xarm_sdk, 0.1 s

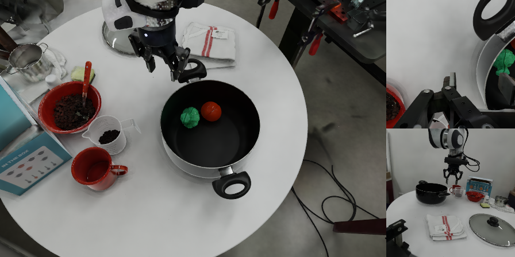R 673 51 162, 1 2 -100, -53 85 1, 58. Camera 827 430 661, -24 -38 -89, -85 53 0
arm.set_servo_cartesian([673.2, 50.9, 161.6, 179.4, 0.9, -148.0])
arm.set_gripper_position(554)

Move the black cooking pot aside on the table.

arm.set_servo_cartesian([688.3, 72.1, 152.9, 179.8, -0.1, -147.0])
arm.set_gripper_position(555)
